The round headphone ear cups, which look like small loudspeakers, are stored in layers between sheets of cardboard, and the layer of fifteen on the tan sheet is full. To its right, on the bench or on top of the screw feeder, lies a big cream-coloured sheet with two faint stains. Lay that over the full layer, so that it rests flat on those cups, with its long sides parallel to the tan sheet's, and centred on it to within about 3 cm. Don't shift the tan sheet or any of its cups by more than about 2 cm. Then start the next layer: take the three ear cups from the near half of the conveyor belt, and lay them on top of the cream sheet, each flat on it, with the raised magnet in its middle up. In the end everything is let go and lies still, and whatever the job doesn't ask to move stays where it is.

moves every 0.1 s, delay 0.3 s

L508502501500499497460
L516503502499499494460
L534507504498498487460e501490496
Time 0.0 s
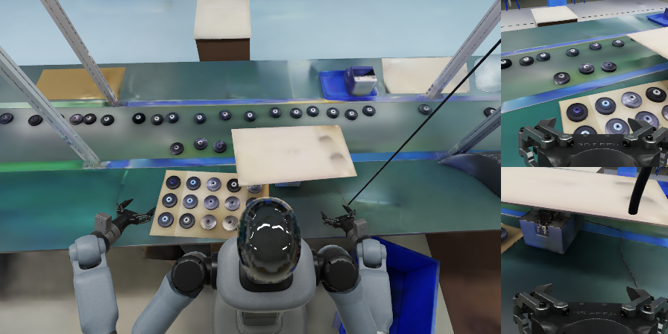C561 R593796364476558578596500529103e596750217 L395764358526559576594503466104e407730217

L546509506498496482470e501488495
L561515505496496478481
L568515506495496474491
L573514508496496473500e502506500
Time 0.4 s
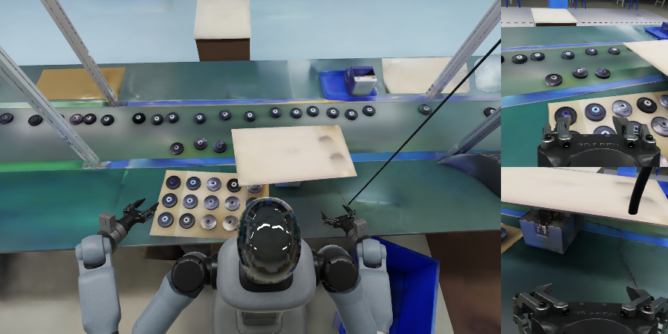C561 R593796364476558578596500529103e596750217 L406766360532555577594486470053e408731216

L572513508497495473500e498498500
L573516506496496473500
L572515507496496473500
L571512508496495473500e488508513
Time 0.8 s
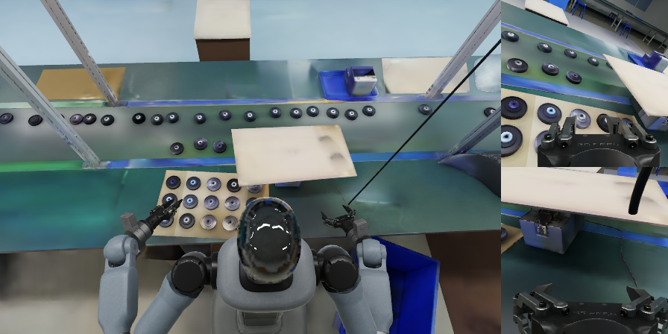C561 R593796364476558578596500529103e596750217 L434771364545544578584450479045e409733216

L571511507496495473500e487512516
L572514505496497473500
L571513507497496472500
L566513510496495474500
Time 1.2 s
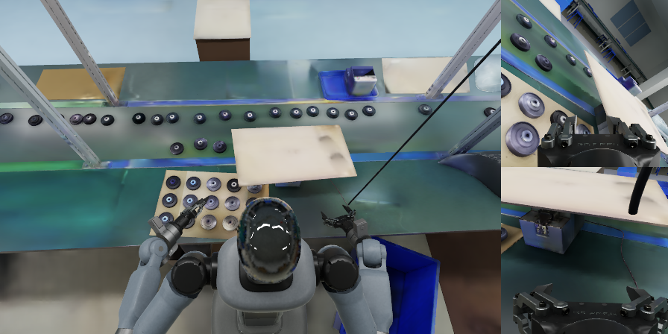C561 R593796364476558578596500529103e596750217 L462776368553529580560421488045e409740220

L563512512496495476500
L557508516497496480500
L552508517497497482500
L543505517498497485500
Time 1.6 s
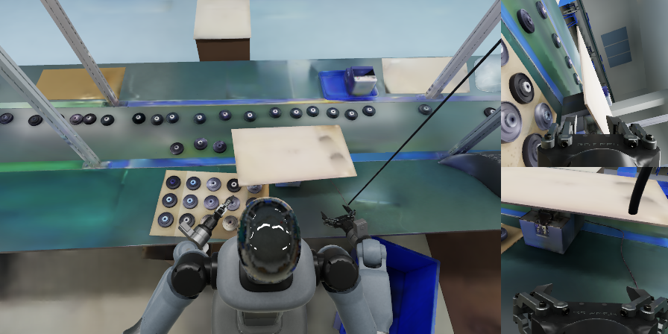C561 R593796364476558578596500529103e596750217 L489780372555511583528404495045e415756226

L537506516498498488500
L525505512499499492500
L516504508499499495500
L507503503
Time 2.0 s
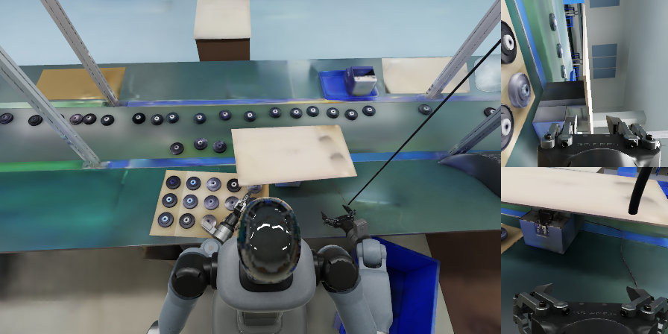C561 R593796364476558578596500529103e596750217 L507781379553502585506400498045e429772231

L503501501
hold
hold
hold
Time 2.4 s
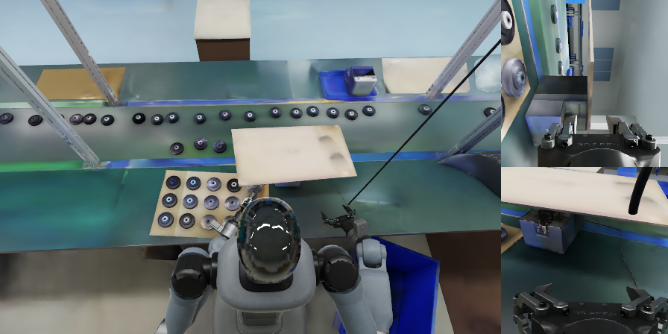C561 R593796364476558578596500529103e596750217 L511782381552500585502400499045e434777234

L505500507500500500486
L509500514500500500486
L513499522500499500490
L516500526
L513499520e499515527
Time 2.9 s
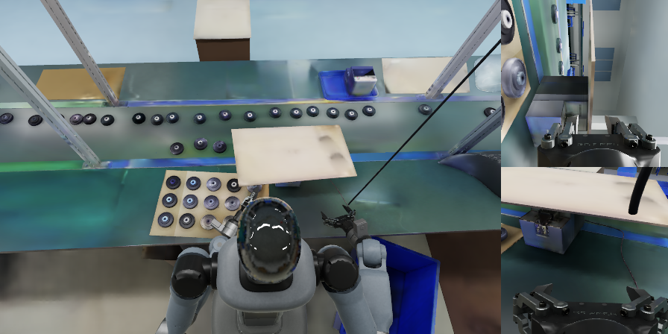C561 R593796364476558578596500529103e596750217 L513782384552500585502400499033e436779237

L508500512e490508521
L504502504499501501469
L502501501499501500469
L500500500500500500480
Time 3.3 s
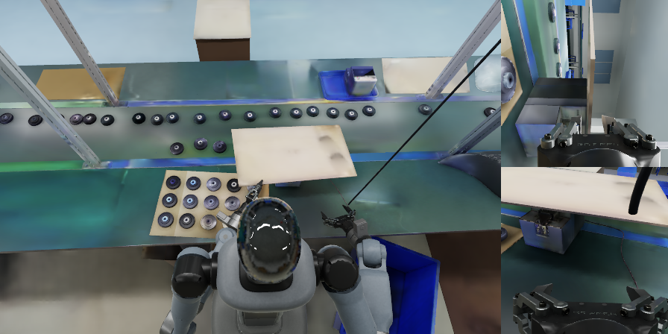C561 R593796364476558578596500529103e596750217 L517782392551500586502400499031e438784245

L500500500e494500503
Le494500503
hold
hold
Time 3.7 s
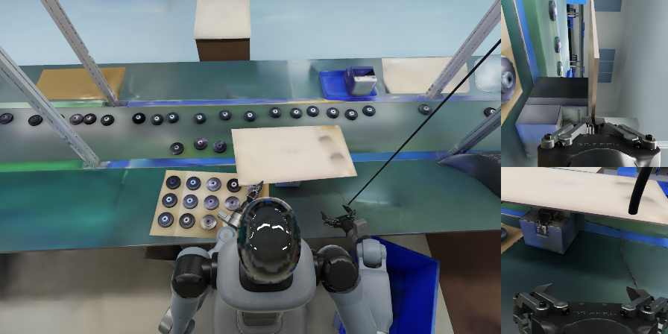C561 R593796364476558578596500529103e596750217 L518782393551501586502400500005e437785247

hold
L500495500
L500490500
L491484496
L483478492501501500496
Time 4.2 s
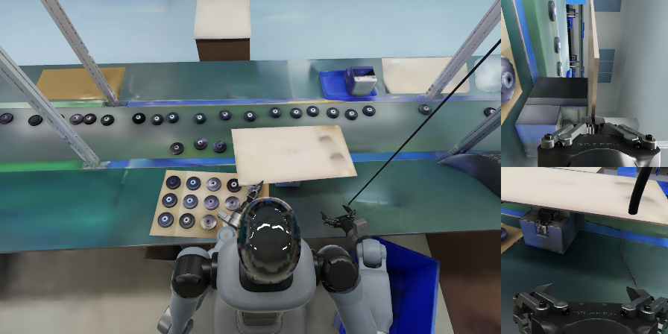C561 R593796364476558578596500529103e596750217 L518782393551501586502400500005e435784247

L464479486502502500497e467478484
L452483480
L441491475501501500496
L439493472501502499496
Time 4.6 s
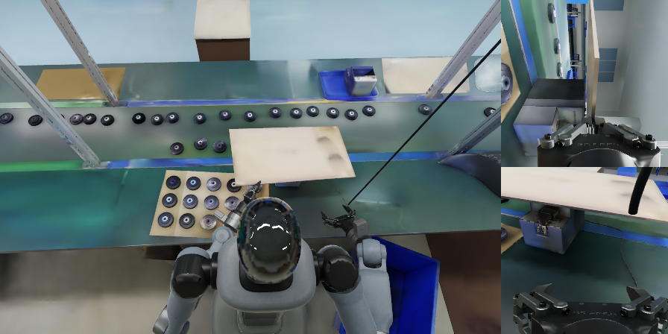C561 R593796364476558578596500529103e596750217 L511777389553501585502400501005e428779243

L436495473502502501497
L436497473501503501497
L436499472
L435500473501502501497e485448479
